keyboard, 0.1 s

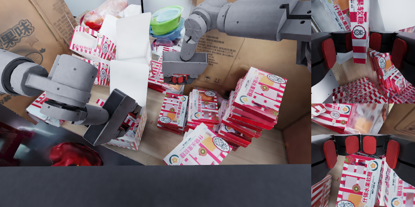R 115 620 584, 3 92 40, 100 0 -8, 1. L -122 621 345, 11 88 46, 58 -43 69, 4. Base. Head 0 54. Camera 801, -1 82 58, 100 1 0

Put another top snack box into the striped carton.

R> x1 L> d3 f3 w3 q1 l1 x4
